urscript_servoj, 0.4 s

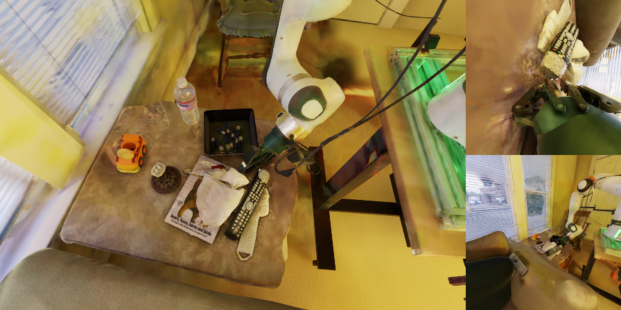R joints -17 65 10 -120 142 133 -101, 485 78 29, 63 44 -64, 54 35 77, 38. Camera 496 383 721, 4 -45 -89, -100 -9 0
servoj([-0.3014, 1.1394, 0.1813, -2.0927, 2.4705, 2.3247, -1.7710])
rq_move(144)

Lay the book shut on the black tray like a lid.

servoj([-0.2863, 1.1352, 0.1713, -2.1012, 2.4784, 2.2992, -1.7850])
rq_move(143)
